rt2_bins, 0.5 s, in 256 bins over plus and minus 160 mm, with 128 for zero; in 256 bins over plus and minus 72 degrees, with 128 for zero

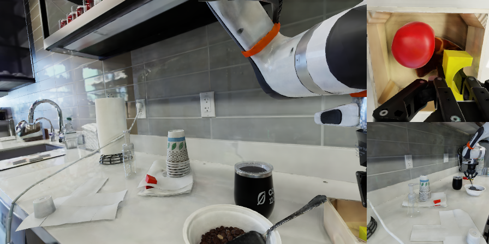R 508 -346 50, 1 1 -100, -92 -39 -1, 16. Camera 130 -317 268, 70 71 -9, 71 -71 -6

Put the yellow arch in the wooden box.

0 128 128 127 128 128 128 255
